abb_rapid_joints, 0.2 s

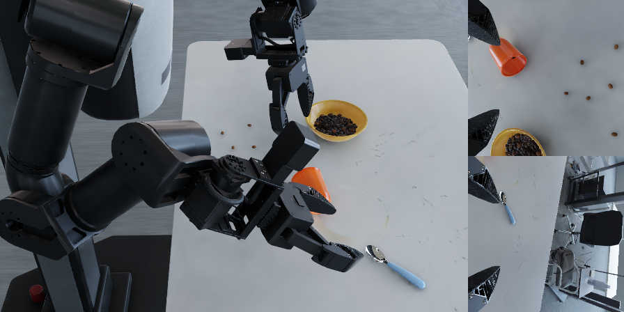R joints 18 -7 -29 -153 17 69 60, 381 -341 263, 80 21 -56, 27 -96 2, 92. L joints -57 44 -74 -114 -53 -50 -71, 348 75 131, 21 -14 -97, 51 86 -1, 92. Camera 198 -942 943, 1 76 -66, 100 -1 0
T_ROB_R: MoveAbsJ [18.3,-7.5,-28.9,-153.4,17.4,69.3,60.0], vmax, fine, tool0;
T_ROB_R: g_MoveTo 92.4;
T_ROB_L: MoveAbsJ [-56.7,44.4,-74.3,-114.3,-52.9,-50.4,-70.9], vmax, fine, tool0;
T_ROB_L: g_MoveTo 92.4;

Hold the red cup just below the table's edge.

T_ROB_L: MoveAbsJ [-57.5,42.9,-74.5,-112.8,-57.5,-54.3,-66.0], vmax, fine, tool0;
